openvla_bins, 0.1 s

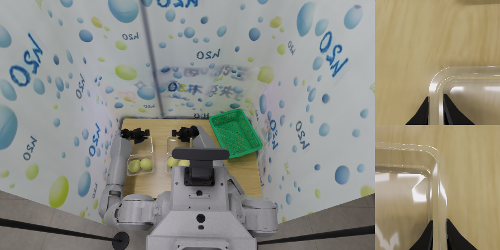R -62 85 1461, -56 22 80, -1 -97 26, 14. L -293 86 1464, 52 13 84, 16 96 -25, 14. Camera 1343, -1 -53 -85

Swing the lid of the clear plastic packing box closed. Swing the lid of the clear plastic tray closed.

128 124 116 139 128 128 24 129 125 117 139 129 129 27
